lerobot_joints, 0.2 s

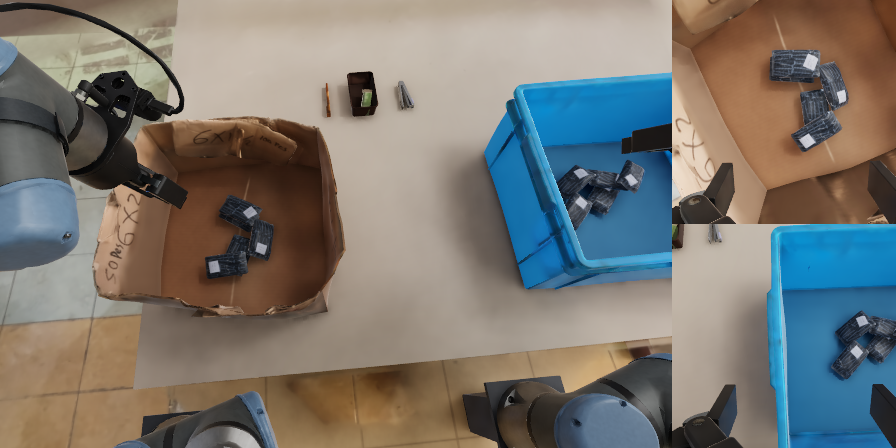R joints -73 -55 -112 -77 81 16, 375 -421 425, 46 -4 -89, -4 -100 2, 88. L joints -73 -70 -111 -82 83 44, 411 304 326, 15 -7 -99, -48 -88 -1, 88. Camera 119 55 835, 39 -5 -92, -9 -100 2
{"right_j1.pos": -73.5, "right_j2.pos": -54.8, "right_j3.pos": -111.9, "right_j4.pos": -77.4, "right_j5.pos": 80.8, "right_j6.pos": 15.7, "right_grip.pos": 100, "left_j1.pos": -73.1, "left_j2.pos": -70.2, "left_j3.pos": -110.6, "left_j4.pos": -81.8, "left_j5.pos": 83.5, "left_j6.pos": 44.4, "left_grip.pos": 100}

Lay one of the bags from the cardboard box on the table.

{"right_j1.pos": -73.5, "right_j2.pos": -54.8, "right_j3.pos": -111.9, "right_j4.pos": -77.4, "right_j5.pos": 80.8, "right_j6.pos": 15.7, "right_grip.pos": 100, "left_j1.pos": -84.1, "left_j2.pos": -76.7, "left_j3.pos": -110.9, "left_j4.pos": -80.6, "left_j5.pos": 88.6, "left_j6.pos": 45.7, "left_grip.pos": 100}
